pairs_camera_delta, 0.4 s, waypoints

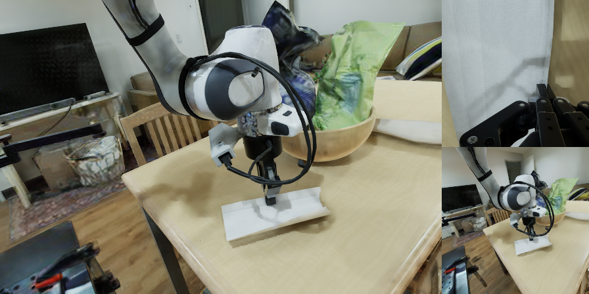R 108 114 553, 18 89 42, -8 -41 91, 2. Camera 385, -17 -89 -43

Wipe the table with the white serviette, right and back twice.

position x=+41 y=+15 z=-60 rotation rx=+0.5 ry=-0.2 rz=+0.8 grip=-2
